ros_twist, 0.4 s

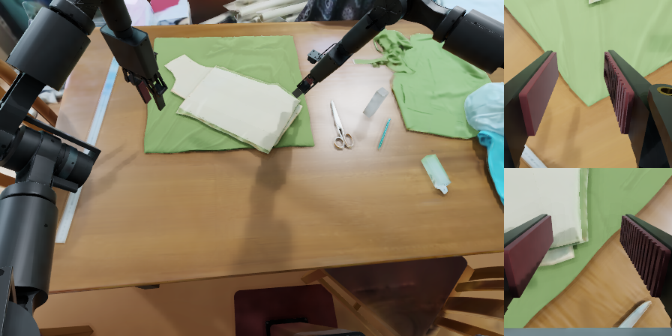R 671 -11 69, 29 24 -93, 70 -72 3, 54. L 600 415 116, 1 -2 -100, -54 -84 1, 38. Camera 74 215 755, 44 -7 -90, -7 -100 4

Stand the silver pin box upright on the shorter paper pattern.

right_twist: {linear: {x: 0.000, y: 0.000, z: 0.000}, angular: {x: 0.00, y: 0.00, z: 0.00}}
right_gripper: {position: 0.056}
left_twist: {linear: {x: -0.089, y: 0.087, z: 0.057}, angular: {x: 0.07, y: -0.02, z: -0.04}}
left_gripper: {position: 0.040}
